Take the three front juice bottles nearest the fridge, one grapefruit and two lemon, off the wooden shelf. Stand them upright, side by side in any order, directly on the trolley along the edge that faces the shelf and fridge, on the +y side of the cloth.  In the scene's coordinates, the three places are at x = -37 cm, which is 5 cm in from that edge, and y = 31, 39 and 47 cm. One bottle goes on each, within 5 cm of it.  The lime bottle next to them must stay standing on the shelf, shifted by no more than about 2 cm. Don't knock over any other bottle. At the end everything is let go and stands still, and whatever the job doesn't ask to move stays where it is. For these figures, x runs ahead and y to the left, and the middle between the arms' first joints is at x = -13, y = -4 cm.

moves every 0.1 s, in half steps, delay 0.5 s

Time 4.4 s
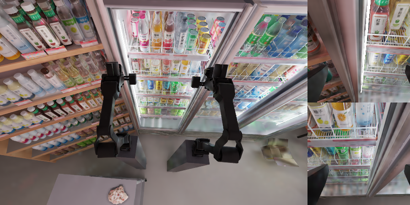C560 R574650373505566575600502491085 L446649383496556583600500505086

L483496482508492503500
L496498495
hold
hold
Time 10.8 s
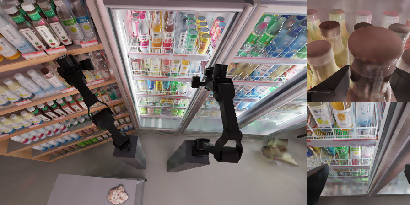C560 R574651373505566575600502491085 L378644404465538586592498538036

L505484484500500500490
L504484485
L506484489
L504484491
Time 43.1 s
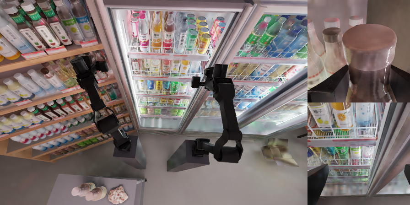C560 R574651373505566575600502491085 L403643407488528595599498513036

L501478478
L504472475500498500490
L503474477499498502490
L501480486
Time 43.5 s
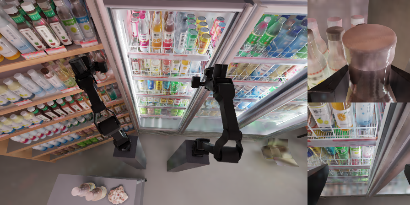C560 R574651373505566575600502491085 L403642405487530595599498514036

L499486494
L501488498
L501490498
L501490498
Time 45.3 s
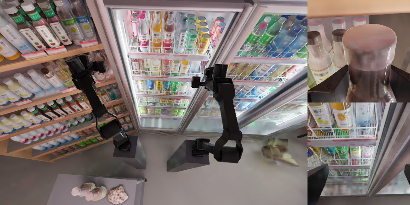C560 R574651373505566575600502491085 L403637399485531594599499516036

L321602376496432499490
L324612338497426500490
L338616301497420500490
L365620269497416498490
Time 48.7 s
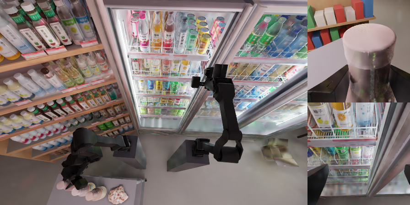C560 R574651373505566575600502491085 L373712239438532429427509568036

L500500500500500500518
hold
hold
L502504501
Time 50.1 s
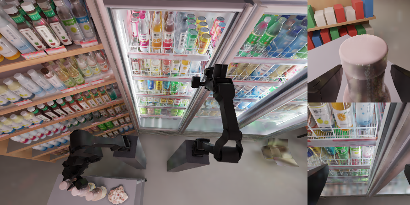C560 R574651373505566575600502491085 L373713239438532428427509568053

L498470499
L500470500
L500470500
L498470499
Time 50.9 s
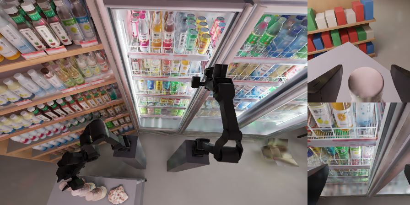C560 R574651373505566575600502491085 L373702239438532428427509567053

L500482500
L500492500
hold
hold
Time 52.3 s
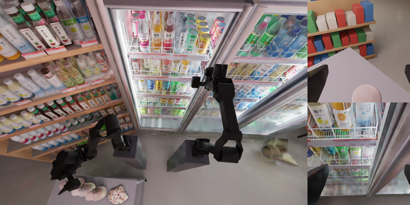C560 R574651373505566575600502491085 L373693239438532429427509568085

done
